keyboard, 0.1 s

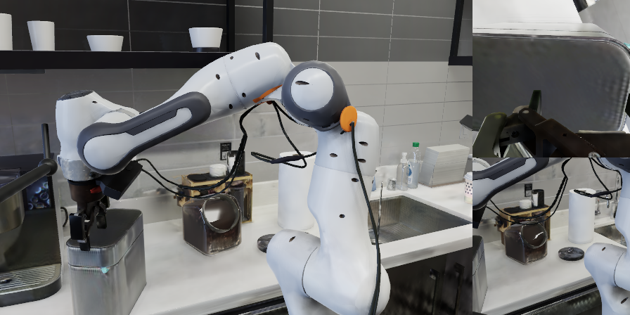R -332 403 864, -2 99 16, -9 16 -98, 83. Camera 617, 0 23 97, 100 0 0

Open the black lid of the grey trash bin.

> f1
